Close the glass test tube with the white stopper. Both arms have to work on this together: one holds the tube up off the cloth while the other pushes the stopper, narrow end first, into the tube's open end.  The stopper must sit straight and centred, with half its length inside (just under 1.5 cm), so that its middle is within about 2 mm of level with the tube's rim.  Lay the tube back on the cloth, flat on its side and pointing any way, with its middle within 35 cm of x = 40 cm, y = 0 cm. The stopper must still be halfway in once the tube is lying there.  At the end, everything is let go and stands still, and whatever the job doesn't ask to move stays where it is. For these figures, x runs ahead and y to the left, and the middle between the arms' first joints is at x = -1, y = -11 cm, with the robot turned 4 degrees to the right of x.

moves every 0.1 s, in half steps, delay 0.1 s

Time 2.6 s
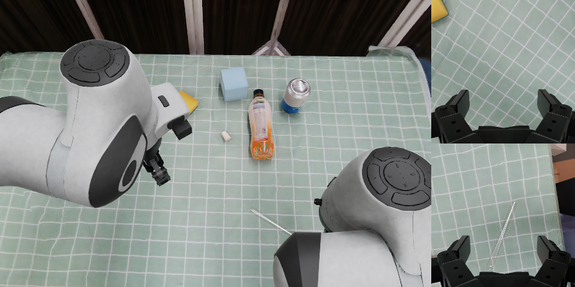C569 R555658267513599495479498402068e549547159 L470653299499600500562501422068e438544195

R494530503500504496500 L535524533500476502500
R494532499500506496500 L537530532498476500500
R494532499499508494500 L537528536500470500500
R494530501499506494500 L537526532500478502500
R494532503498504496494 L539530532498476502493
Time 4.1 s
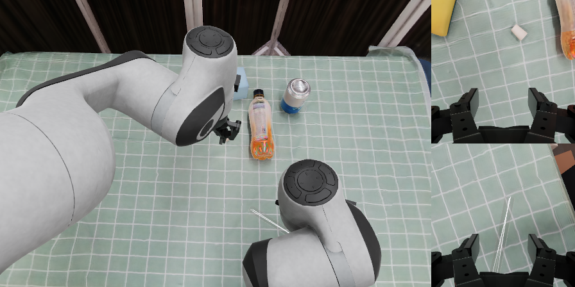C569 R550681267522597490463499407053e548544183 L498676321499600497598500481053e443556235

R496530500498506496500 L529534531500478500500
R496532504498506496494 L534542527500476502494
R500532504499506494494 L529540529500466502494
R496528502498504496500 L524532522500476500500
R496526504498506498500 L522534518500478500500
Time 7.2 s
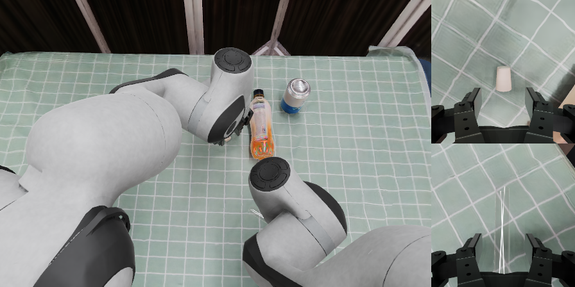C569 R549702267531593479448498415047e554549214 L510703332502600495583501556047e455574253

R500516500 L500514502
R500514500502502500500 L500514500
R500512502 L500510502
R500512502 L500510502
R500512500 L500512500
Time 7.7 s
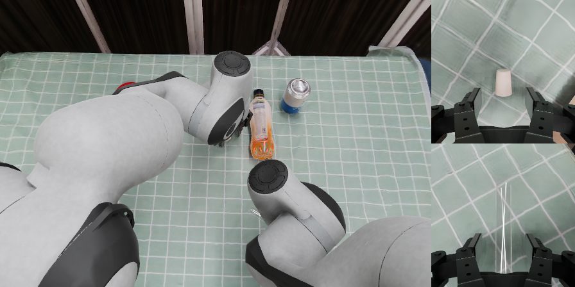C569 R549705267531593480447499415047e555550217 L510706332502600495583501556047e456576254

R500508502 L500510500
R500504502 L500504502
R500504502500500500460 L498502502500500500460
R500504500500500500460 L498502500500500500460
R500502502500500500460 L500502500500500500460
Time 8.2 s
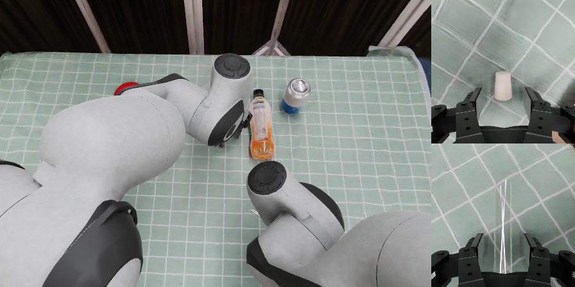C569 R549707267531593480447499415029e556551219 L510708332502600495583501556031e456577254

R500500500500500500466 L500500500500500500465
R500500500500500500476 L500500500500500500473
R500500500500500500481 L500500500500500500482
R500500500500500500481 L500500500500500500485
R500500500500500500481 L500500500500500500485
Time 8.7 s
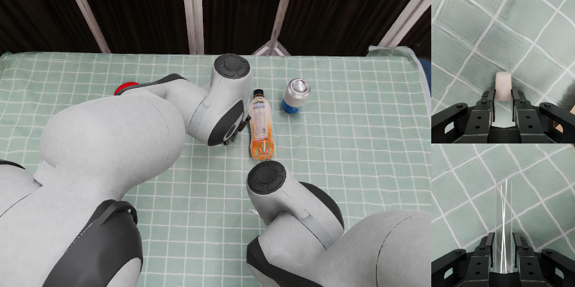C569 R549707267531593480447499415019e556551218 L510708332502600495583501556014e456576254

R500486500 L500486500500500500485
R500472500 L500472500
R500468500498512502490 L498464496502508496490
R498474496496522504490 L499466490505516494490
R498478500493530505490 L497470472507522491490
R497470506493536505490 L498464460507524491490
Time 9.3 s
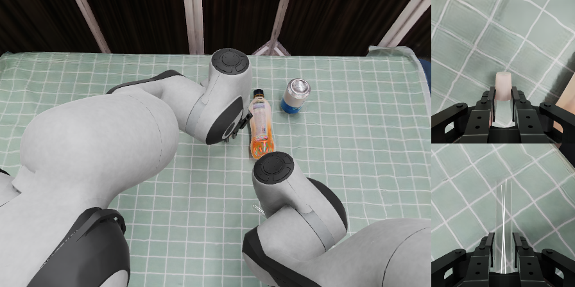C569 R549701267526593474435496424019e555549214 L510701331505600498588496547014e453571250

R493464509493536505490 L497462447505524488490
R489464509493536507490 L495468445505524488490
R489470511495536508490 L495478445505524486490
R489472515495536508490 L495482443505524486490
R488474517495536508490 L497480442503526488490
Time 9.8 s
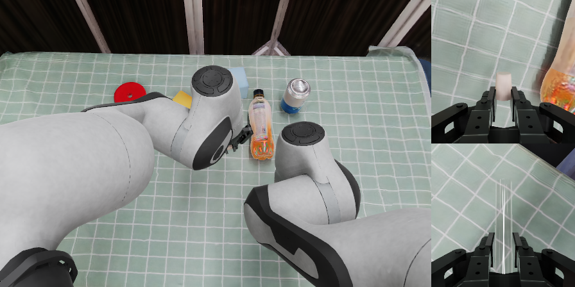C569 R547693271507592462412488455019e556549212 L510693316517599501596484522014e446561241

R486474519495536508490 L497480442503526488490
R486478521497536508490 L499482442503524488490
R484480523497536510490 L497484442503524486490
R484482523497538510490 L496486439501524486490
R486482525497538510490 L497486442501524486490
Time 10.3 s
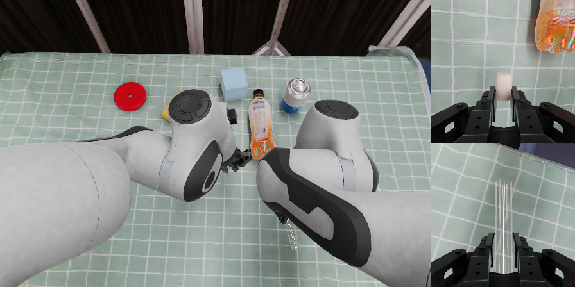C569 R544688276489591461403481485019e557549213 L510689303526596498596474501014e442555233

R484484525499536510490 L497486442501526488490
R482486524501536510490 L502486440501526488490
R484486525501536508490 L500488440499524488490
R483486527501536508490 L499488442497524486490
R483486527501536508490 L499488442497524486490
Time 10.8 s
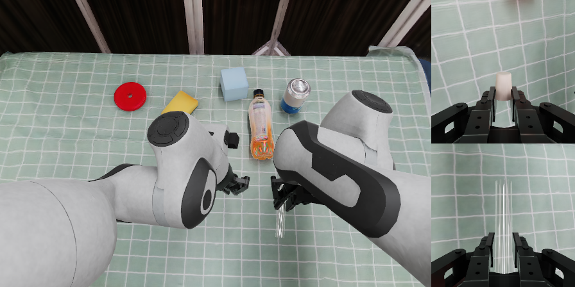C569 R540685282469590468405474518019e559549213 L511686288536593491590463478014e440550224

R483486529503538508490 L501488442497526488490
R486488525503538508490 L503490442497526490490
R486490521505534509490 L505492448497522488490
R491494511504520504490 L501494470499512492490
R493494507504520502490 L500496474499514494490
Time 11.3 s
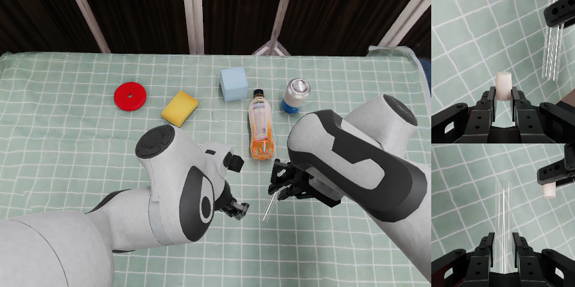C569 R537683289455588482418467546019e559548211 L512684274542588480579453460014e441548217

R491494509504526504490 L507494472497518494490
R493494507506522505490 L506494474495514493490
R496496502504518504490 L505496484497514494490
R498496504502516502490 L509496487497516492490
R498496502502514502490 L511498489497514494490
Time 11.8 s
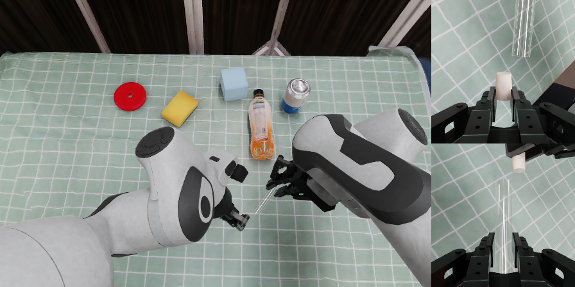C569 R536682290450587492428464559019e558547209 L515683269544585472570448452014e441547217

R498498502502508502490 L505500494498510496490
R498496502 L506500499498510496490
R498498500 L510498503496512496490
L508500505496510496490
L503500506
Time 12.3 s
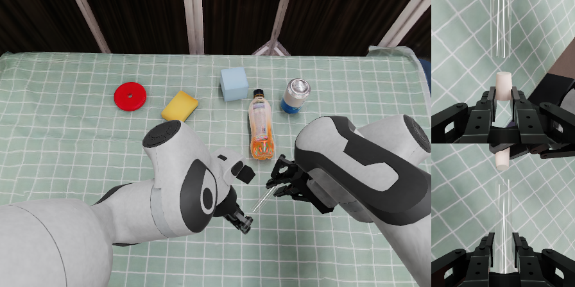C569 R536682291450586494430463562019e558547208 L517682269545583466563444446014e440549221

L502500502
hold
hold
hold
hold
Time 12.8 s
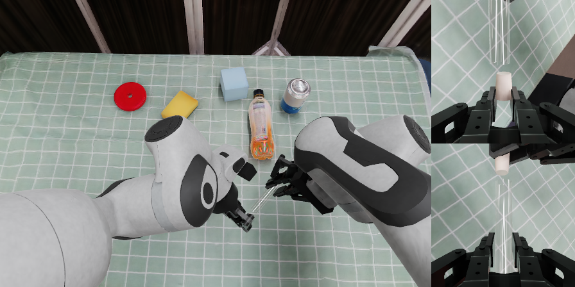C569 R536682291449586495430463561019e558547208 L517682269545583466563444446014e439549223

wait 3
L500502502
L499502506
L501502508
L503500508
L507500509
L509500511
L511500513
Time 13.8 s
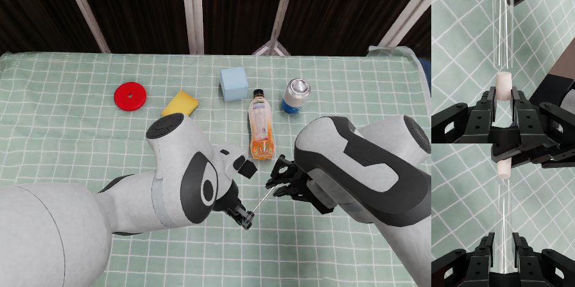C569 R536682291449586495430463561019e558547208 L518683271545583466563444446014e438550225

L509500511
L509500511
L511500511
L511500511
L509500511
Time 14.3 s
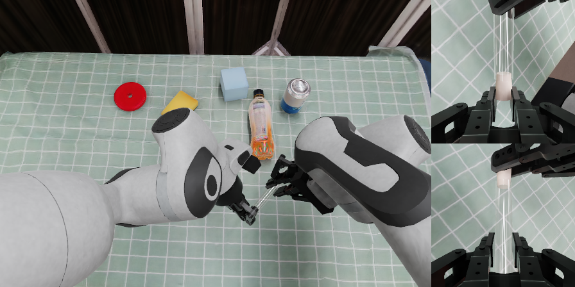C569 R536682291449586495430463561019e558547208 L520683274544583465563444446014e438551228

L507498511
L507498511
L505500507
L505500507
L504498504
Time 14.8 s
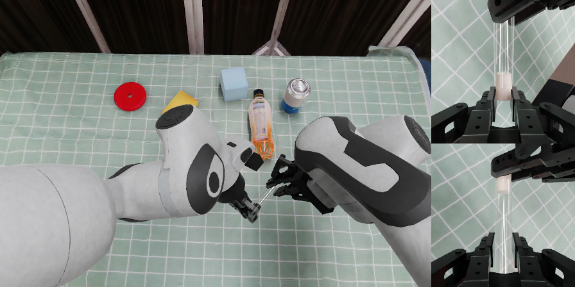C569 R536682291450586495430463561019e558547208 L521683275544583465563444446014e438552229

L502498502
L500498502
L498498500
hold
hold
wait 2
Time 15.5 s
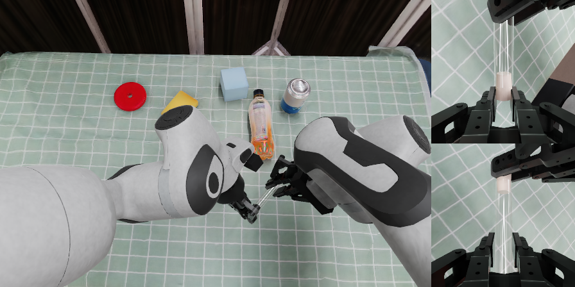C569 R535682290449586495430463561019e558547208 L521683274544583465563444446014e438552229

L502498502500500500531
L500500500500500500531
L500500500500500500531
R504500502 L498500496500500500522
R504506498497492494490 L493498491500500500515
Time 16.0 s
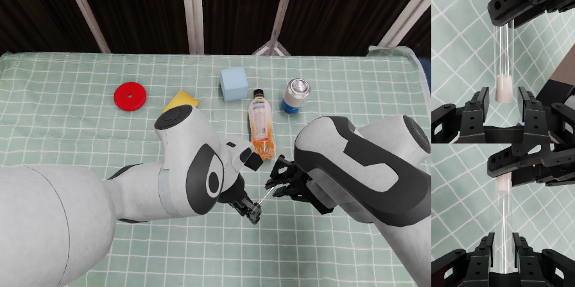C569 R535682290449586495430463561019e558547209 L521683275545583466563444446039e438551227

R503510492493486489490 L485496487500500500506
R501524488487478485490 L468486479
R504534482488474481490 L456474476
R506552474486474479490 L454466482
R507558472490476479490 L463464488
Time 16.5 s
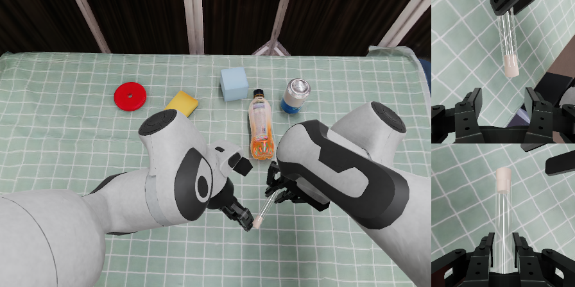C569 R536690285467591476414481547019e558549214 L512677270544583466563444446046e440548217

R505540484493484487490 L482480494
R505534490495484487490 L486484499
R507532491495482486490 L486486499
R501534488493484485490 L486484501
R500532496497488490490 L490490499
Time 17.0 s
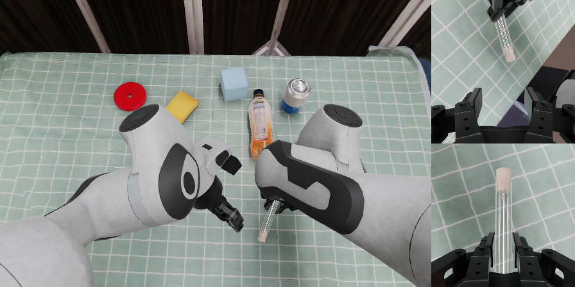C569 R536699281481593467406493535019e559553221 L508673271545583466563444446046e442546209

R506522501497490492490 L496496498
R504522498499490492490 L496496498
R500518498499494494490 L496494498
R502514502 L496496498
R504512502e487506511
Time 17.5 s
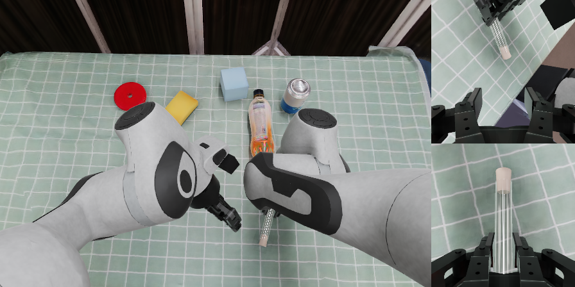C569 R538704280489593465404500529019e558555226 L508672270545583466563444446046e443545207

R502516500e485506513
R496514500
R498510502
R502510502
R500506502
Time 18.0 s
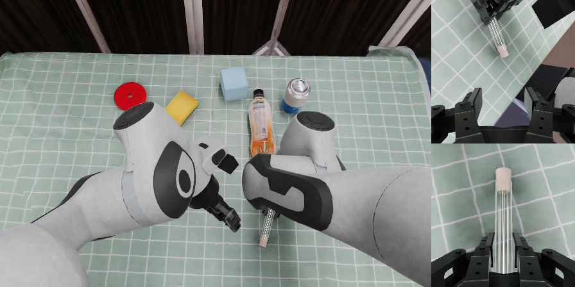C569 R538706280489593465404500529019e556556228 L508672270545583466563444446046e443545207

hold
hold
hold
R500500502500498500527
R500500502500498500527
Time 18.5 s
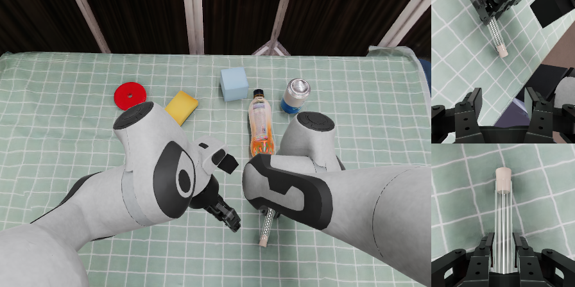C569 R537707280489593465404499528019e556556228 L508672270545583466563444446046e443545207

R500500500500500500527
R500498498500500500518
R500480498500500500510
R500464500
R500428498
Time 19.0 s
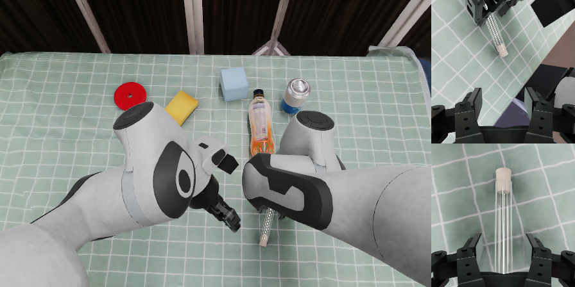C569 R538704280489593465404500528046e556555225 L508672270545583466563444446046e443545207

R500406498e485462428
R500414496
R496438496
R498480496
hold
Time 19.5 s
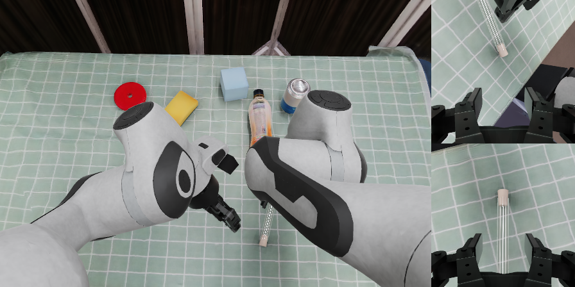C569 R537687280489593465404500528046e554549213 L508672270545583466563444446046e443545207

hold
hold
hold
hold
hold
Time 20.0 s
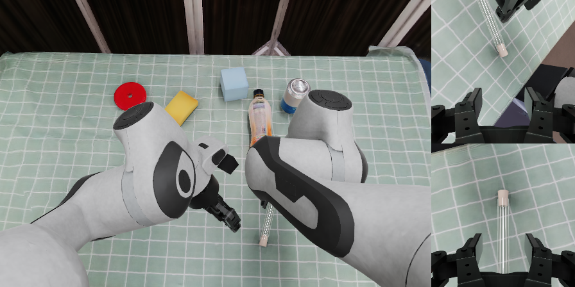C569 R537687280489593465404499528046e554549213 L508672270545583466563444446046e443545207

hold
hold
hold
hold
hold
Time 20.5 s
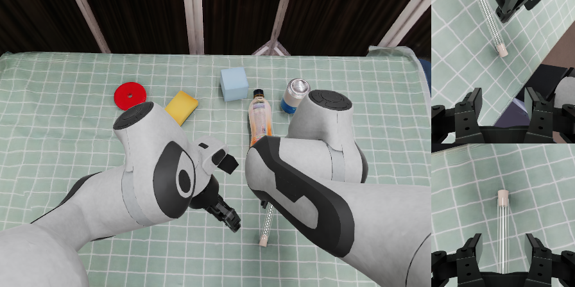C569 R537687280489593465404499528046e554549213 L508672270545583466563444446046e443545207

hold
hold
hold
hold
hold
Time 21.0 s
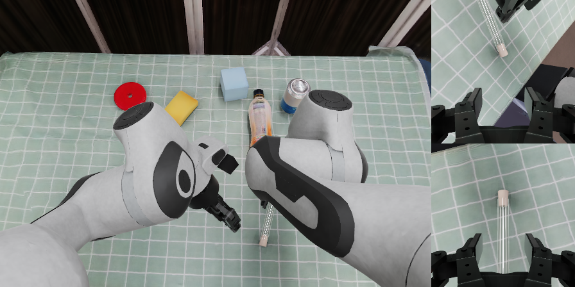C569 R537687280489593465404499528046e554549213 L508672270545583466563444446046e443545207

done
